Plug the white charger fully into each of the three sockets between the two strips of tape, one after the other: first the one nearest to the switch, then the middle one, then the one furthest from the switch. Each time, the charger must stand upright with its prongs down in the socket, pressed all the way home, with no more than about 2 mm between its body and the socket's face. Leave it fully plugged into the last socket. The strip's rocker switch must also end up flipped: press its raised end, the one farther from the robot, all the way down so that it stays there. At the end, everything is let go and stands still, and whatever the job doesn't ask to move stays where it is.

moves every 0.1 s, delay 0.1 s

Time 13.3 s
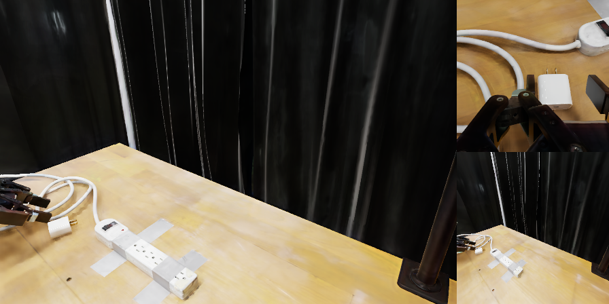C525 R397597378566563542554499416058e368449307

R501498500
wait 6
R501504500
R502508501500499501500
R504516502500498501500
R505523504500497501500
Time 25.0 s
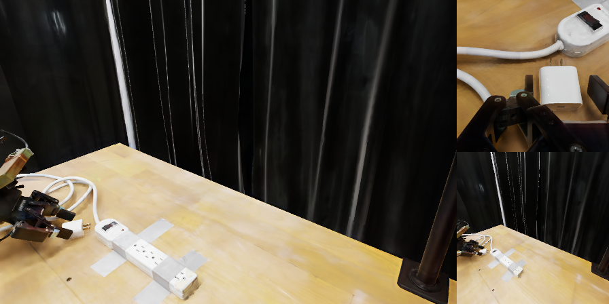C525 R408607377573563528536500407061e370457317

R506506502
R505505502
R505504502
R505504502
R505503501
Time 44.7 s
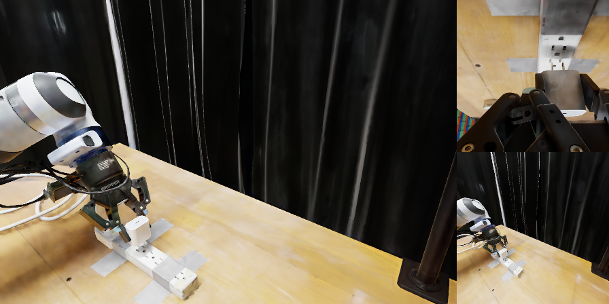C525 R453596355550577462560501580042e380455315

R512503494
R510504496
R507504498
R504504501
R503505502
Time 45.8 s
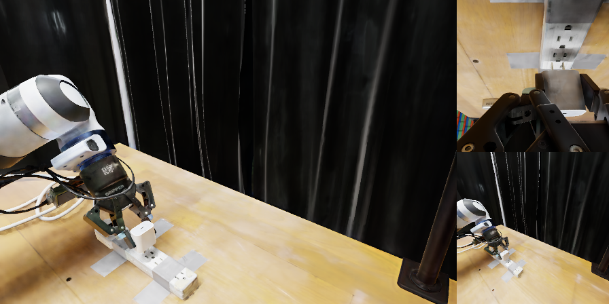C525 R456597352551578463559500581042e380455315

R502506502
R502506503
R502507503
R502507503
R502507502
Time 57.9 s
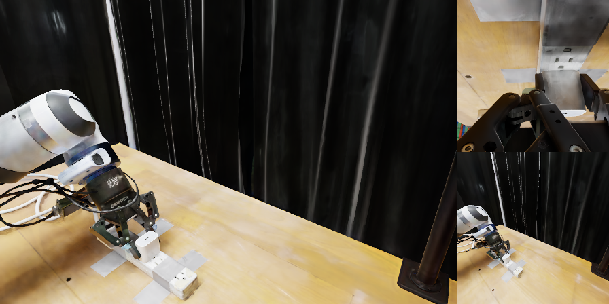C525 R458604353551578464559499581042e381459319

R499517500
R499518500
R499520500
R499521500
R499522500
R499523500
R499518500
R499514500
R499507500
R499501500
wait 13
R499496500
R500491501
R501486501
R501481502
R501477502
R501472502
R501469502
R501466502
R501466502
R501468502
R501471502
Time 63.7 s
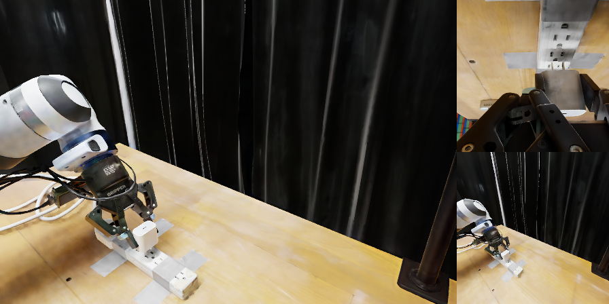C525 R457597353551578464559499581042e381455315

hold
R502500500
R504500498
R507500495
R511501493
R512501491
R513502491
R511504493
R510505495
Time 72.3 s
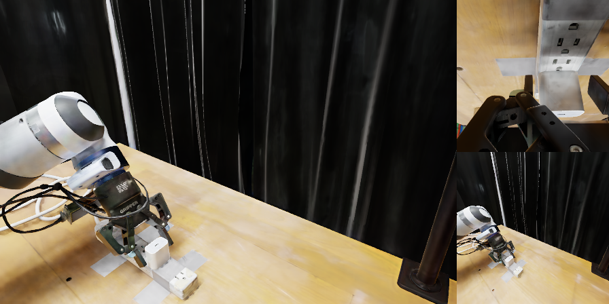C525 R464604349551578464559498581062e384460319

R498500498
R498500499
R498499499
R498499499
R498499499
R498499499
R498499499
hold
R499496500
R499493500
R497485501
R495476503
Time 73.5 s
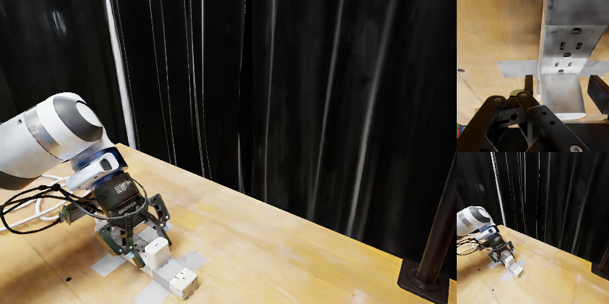C525 R463604349551578464559499581061e384460319

R492464504
R489454503
R487448503
R486446502
R487451500498500502500
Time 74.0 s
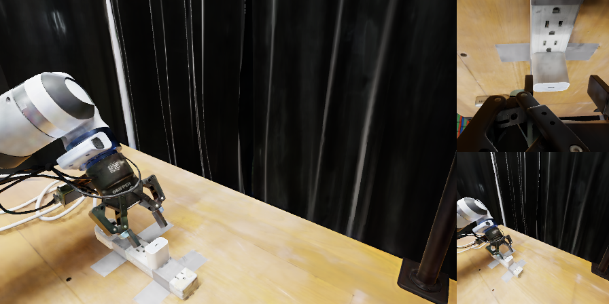C525 R460593353553577465559496581061e382454313

R488457498498500503500
R490469496498500503500
R492477495498500503500
R495486494498500502500
R496491494498500502500
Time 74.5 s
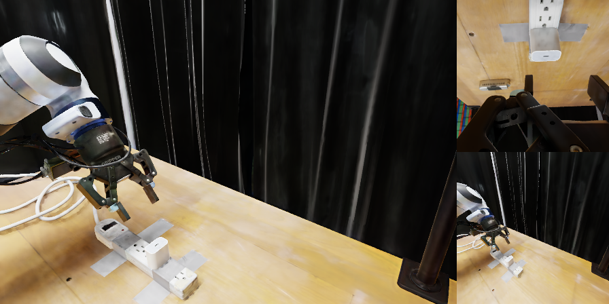C525 R457581355553578465559496581061e380447304

R498494494498500502500
R498495495498500502500
R499494495498500502500
R499494496
R499494497
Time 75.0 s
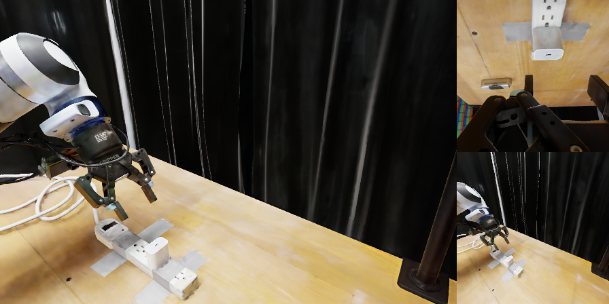C525 R457581354552578465559497581061e380447303

R499496498
R499498499
hold
hold
hold
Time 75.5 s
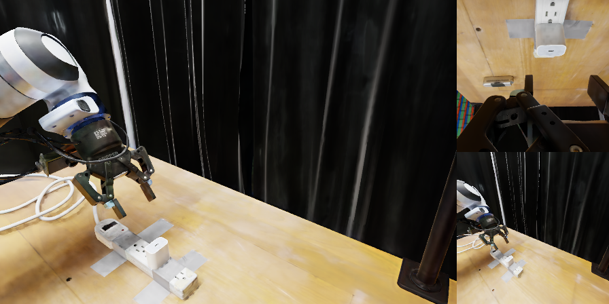C525 R457579353551578464559499581061e380446302

hold
hold
hold
hold
hold
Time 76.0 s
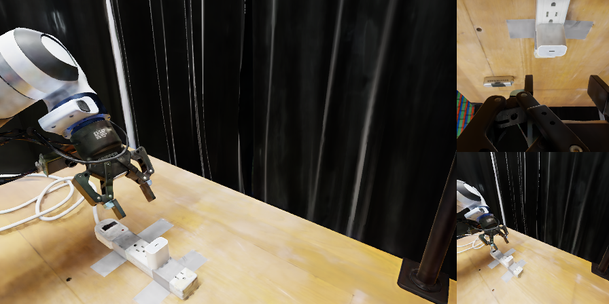C525 R456579353551578464559499581061e380446302

hold
hold
hold
hold
hold
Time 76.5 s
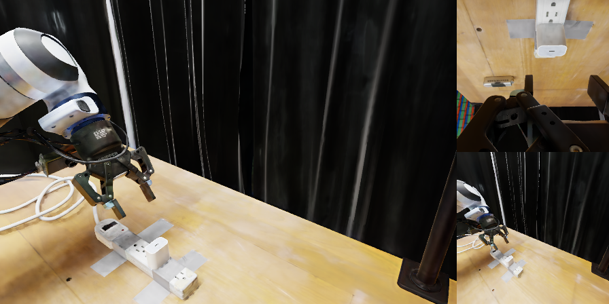C525 R456579353551578464559499581061e380446302

done
